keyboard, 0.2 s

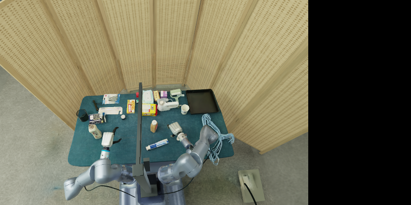R 119 1311 540, -49 87 1, -27 -16 95, 58, tips -13 87 137, -20 137 150, -25 79 87, -35 84 69, -49 88 54. L -299 1187 479, 53 56 64, -19 -65 74, 84, tips -13 66 150, -7 137 160, 12 71 99, 28 78 86, 43 81 74. Camera 1384, -1 84 54, 100 2 0

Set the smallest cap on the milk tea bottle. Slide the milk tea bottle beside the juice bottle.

R> d18 s8 i1 q4 l7 x2 L> a38 f9 s8 i2 q6 l11 z6
